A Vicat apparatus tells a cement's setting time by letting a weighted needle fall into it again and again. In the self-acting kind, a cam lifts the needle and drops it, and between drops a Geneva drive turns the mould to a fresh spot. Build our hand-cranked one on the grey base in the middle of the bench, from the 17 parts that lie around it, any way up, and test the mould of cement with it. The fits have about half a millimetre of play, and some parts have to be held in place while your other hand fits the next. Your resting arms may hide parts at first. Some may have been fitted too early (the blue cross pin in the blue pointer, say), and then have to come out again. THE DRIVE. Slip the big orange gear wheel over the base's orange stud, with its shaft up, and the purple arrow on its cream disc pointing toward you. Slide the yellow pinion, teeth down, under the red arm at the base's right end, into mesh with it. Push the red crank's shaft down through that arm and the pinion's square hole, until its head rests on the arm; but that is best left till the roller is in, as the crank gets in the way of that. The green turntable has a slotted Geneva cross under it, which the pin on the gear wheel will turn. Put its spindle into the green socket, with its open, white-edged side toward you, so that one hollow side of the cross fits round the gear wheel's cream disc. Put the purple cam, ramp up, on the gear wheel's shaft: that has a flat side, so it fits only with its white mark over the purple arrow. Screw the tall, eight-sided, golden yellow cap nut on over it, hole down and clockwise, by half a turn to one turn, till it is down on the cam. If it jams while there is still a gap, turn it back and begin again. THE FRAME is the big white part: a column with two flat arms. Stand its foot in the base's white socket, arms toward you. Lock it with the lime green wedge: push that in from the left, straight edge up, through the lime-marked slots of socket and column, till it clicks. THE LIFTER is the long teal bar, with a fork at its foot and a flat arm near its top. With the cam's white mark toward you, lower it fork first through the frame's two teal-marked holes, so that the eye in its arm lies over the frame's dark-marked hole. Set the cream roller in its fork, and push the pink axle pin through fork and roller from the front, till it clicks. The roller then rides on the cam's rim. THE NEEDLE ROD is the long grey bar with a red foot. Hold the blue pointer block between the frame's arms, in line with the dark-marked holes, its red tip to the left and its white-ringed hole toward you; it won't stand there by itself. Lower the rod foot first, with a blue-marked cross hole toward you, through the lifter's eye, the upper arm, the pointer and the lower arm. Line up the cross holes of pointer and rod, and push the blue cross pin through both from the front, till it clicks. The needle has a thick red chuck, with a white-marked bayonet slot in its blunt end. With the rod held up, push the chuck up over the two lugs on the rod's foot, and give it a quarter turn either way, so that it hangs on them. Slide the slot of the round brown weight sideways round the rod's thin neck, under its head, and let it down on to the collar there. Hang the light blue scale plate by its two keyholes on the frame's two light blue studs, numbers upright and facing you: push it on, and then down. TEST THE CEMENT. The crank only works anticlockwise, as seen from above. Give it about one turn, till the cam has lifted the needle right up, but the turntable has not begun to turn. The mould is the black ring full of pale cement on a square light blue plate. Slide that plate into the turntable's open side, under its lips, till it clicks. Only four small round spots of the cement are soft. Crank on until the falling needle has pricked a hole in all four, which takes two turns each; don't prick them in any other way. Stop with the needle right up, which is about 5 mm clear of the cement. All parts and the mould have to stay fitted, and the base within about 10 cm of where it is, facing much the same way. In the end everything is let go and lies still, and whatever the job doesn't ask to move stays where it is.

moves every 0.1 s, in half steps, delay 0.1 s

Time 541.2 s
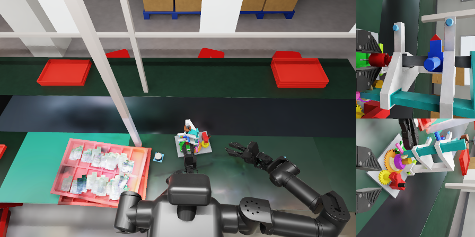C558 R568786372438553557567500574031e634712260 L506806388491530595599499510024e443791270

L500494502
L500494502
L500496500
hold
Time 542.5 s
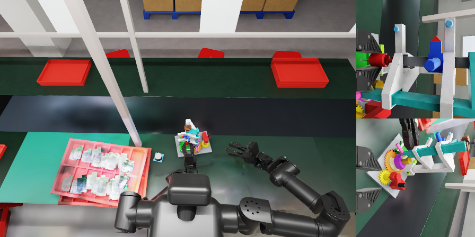C558 R568786372438553557567500574032e634712260 L505805388490531594599501510024e439791274

L500476508
L502476508
L500476508
L500478506
L500484506
L498488506
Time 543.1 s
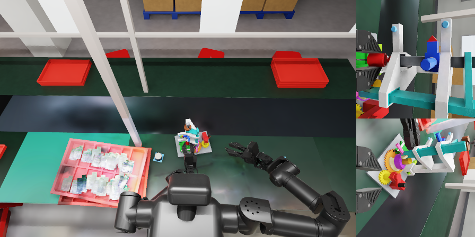C558 R568786372438553557567500574032e634712260 L506804388491531595600500510024e439791275

L498488506
L498490506
L498490506
L498490504
L498490504
L498490504
L498492504
L498492504
L498492504
L498492504
L498494504
L498494504
L498494504
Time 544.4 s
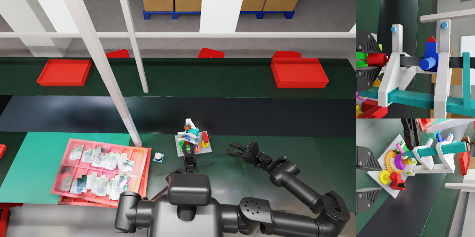C558 R568786372438553557567500574032e634712260 L506803388491530595600500510024e439791275

L498496502
L500500500
L500500500500500500490
hold
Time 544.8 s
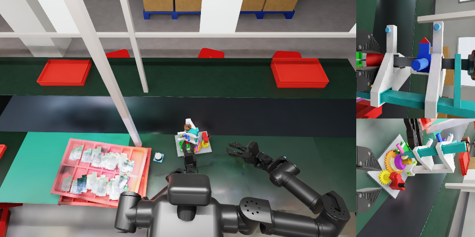C558 R568786372438553557567500574032e634712260 L505801389490528596599498511024e439791275

L500512500
L500522498
L500530498
L500530496
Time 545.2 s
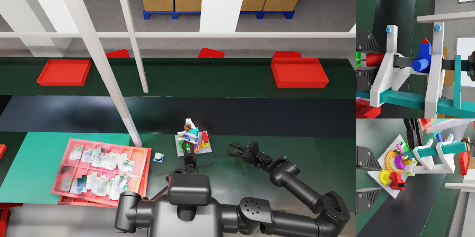C558 R568786372438553557567500574032e634712260 L505801389490526596599497511024e439791275

L500528494494502504490
L500528494494502504490
L500528494494502504490
L500528494494500504490
L500528494494500504490
L500528494494502502490
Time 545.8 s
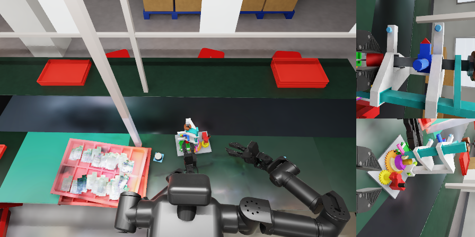C558 R568786372438553557567500574032e634712260 L505801390490526596599497511024e440791275

L500528492494502502490
L500528492494502502490
L500528492494500502490
L500528492494500504490
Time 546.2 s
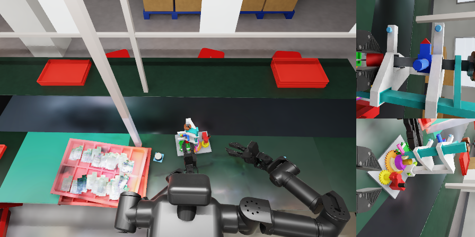C558 R568786372438553557567500574032e634712260 L505801390490525596599496511024e440791275

L500528492494500504490
L500528492494502504490
L500526492494502502490
L500524492494500502490
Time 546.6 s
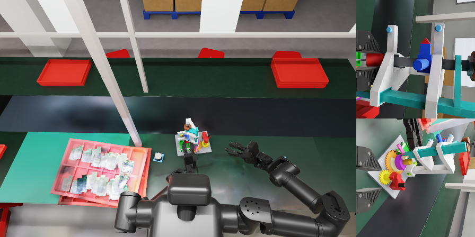C558 R568786372438553557567500574032e634712260 L505801390490525596599496511024e440791275

L500522494494500502490
L500516496
L500506498
hold
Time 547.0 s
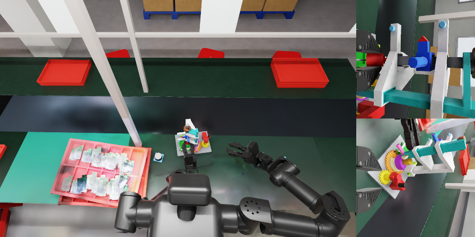C558 R568786372438553557567500574032e634712260 L506804389490527596599498511024e440791275

hold
L500502498500506500490
L500502498500510500490
L500502500500522500490
L504500500498532500490e419486525
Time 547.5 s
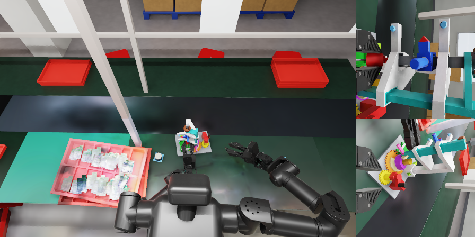C558 R568786372438553557567500574032e634712260 L506804389497527596600497504024e435791275

L498496500500534500490e411480527
L506488502502538500490
L506494500502538500490
L500492502502538500490
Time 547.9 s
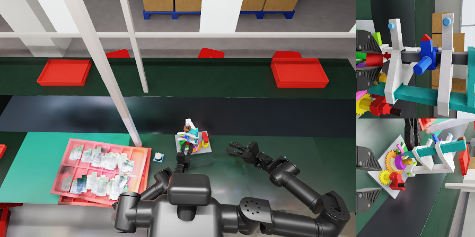C558 R568786372438553557567500574032e634712260 L507805388522529593597497477024e419787279

L500490502502538498490
L498490504502536498490
L498494504500536500490
L496498504500536500490
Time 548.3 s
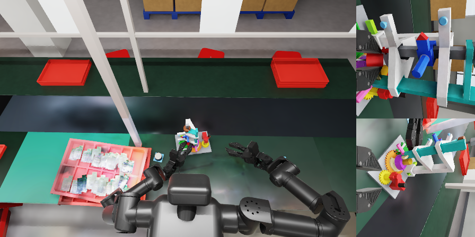C558 R568786372438553557567500574032e634712260 L508804388549528582587495450024e406781283

L496496506502534500490e469476520
L496500504502534500490e477478521
L494498506500520500490
L491500511
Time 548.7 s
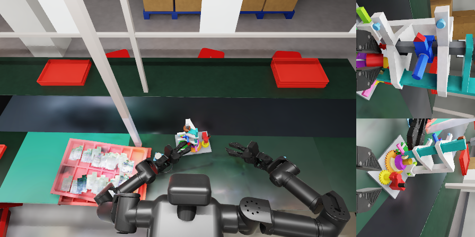C558 R568786372438553557567500574032e634712260 L509804387569528567571495430024e400776287

L496500506
L496500506
L496498506
L496498506
L496500504
L496500504
L496500504
L496500504
L496500504
L496500504
L496500504
L496500504502498502514
L496500504502498502511
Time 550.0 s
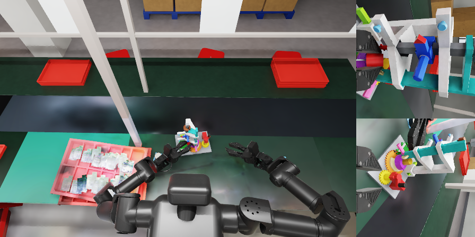C558 R568786372438553557567500574032e634712260 L509804387569528566570495429024e399775288

L496500504500498500509
L492500508500498500505
L492500508
L492500508
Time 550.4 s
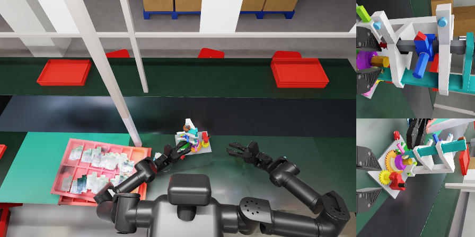C558 R568786372438553557567500574032e634712260 L509804387570528566570495428031e399775288

L493500510
L491500511502486502500
L491502511502476502500
L492502508500474502500
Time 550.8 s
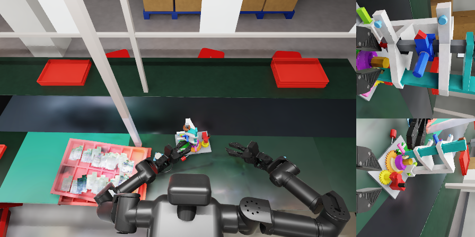C558 R568786372438553557567500574032e634712260 L509804387566528570574495432032e400776287

L494500504500476500500
L492500504502476500500
L494500504502474502500
L494498504500474502512
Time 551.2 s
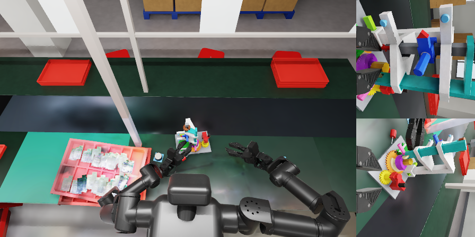C558 R568786372438553557567500574032e634712260 L508805388554528579583496444032e404779284

L506498494498480498512
L508500492500480498508
L508504492500480500500
L507506490498480500500
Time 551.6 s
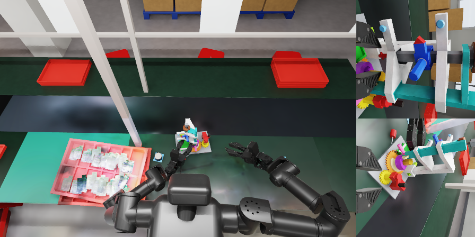C558 R568786372438553557567500574032e634712260 L506804390538527589592497462043e410783281

L506508492498478500500
L508506492498478500500e551522477
L508508492498480500500
L504506494498478498491
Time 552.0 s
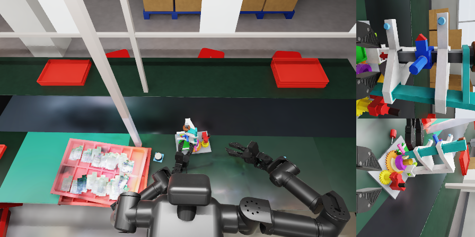C558 R568786372438553557567500574032e634712260 L506804390520527594598498480043e420787278

L502506494498478498491
L508504492498480498493
L506504494500478500500
L508504494500488500500
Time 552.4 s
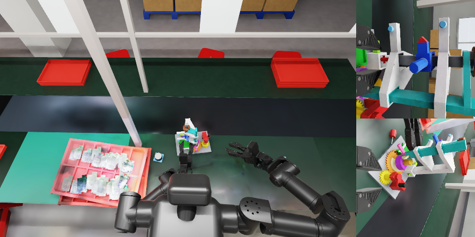C558 R568786372438553557567500574032e634712260 L505804390503527596600498497036e429790276

L512508493e502500508
L504504496498500500465e494498508
L506500498500502500465
L506500496500502500476
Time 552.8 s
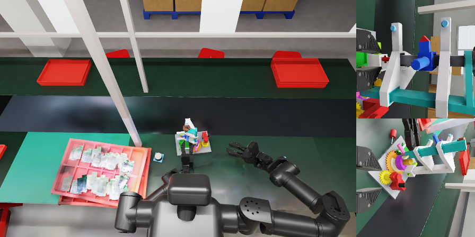C558 R568786372438553557567500574032e634712260 L505804390500527596600498501015e432790277

L506500496500502500494
L504500496
hold
hold
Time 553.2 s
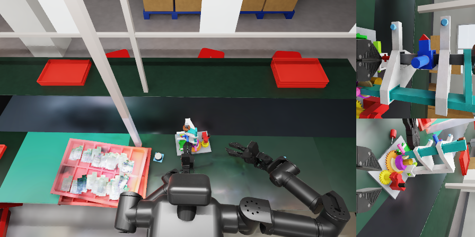C558 R568786372438553557567500574032e634712260 L506804389500527596600498500000e432790277

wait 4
R492502498500496496500 L499498490
R484504495500492492500 L501494480
R461506492499486484500 L502488458
R447510487501480478500 L500482440
R441504489501478480505 L482480439496504500500e452492475
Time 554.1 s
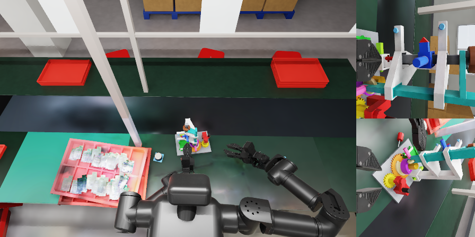C558 R566789370439559553564496577032e634712262 L505803385500527596600498501000e430790274

R449506491499482482505 L463478446494506500500e435486478
R453504493501482482500 L453472457498506500500
R455504493501482484500 L450476461496506500500
R457504493501484484500 L442476465494506502500
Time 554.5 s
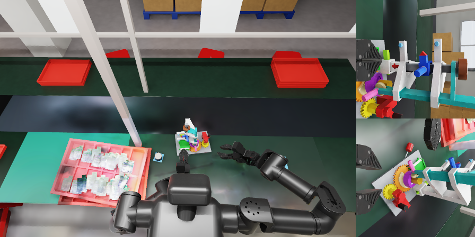C558 R555791367442569543550488586036e634714269 L498799372504531595600499496000e417787268

R457504491501484482500 L440472467494506502500
R468500494501488490500 L459480480
R468500496501488490500 L459480480498504500500
R466508494499486484500 L448480469494506500500
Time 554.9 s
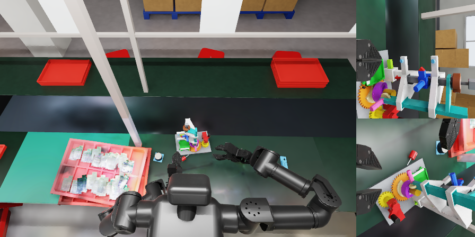C558 R548792366445574539541483590036e634715275 L489795366507534594600500493000e406782265

R453504493501482484500 L440472467494506500500
R468500496501488490500 L461478480e453460479
R470502496499488490500 L461480480498504502500e451452481
R466508496499486484500 L448480469494508502500
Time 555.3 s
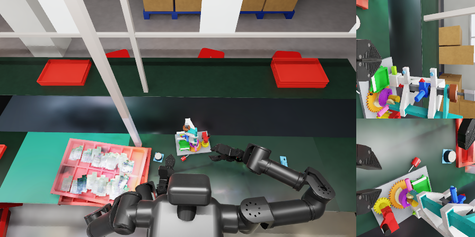C558 R542795364451581533530480593036e632717284 L479792359511539591599500488000e391771261

R456506495501484484500 L440472467496508502500
R470502498501488490500 L461480480
R472504498501488490500 L463484478496506500500
R468508498501486484500 L450480469494508500500
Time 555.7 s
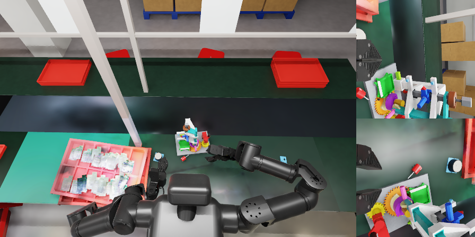C558 R537796363455585529520478596036e629718293 L470788354514542590599501484000e379757261

R460510494499484482500 L444474465494508502500
R470504496499488490500 L466488474494506502500
R472506498499488490500 L470490474494508502500
R472512500499486484500 L450484469494506502500
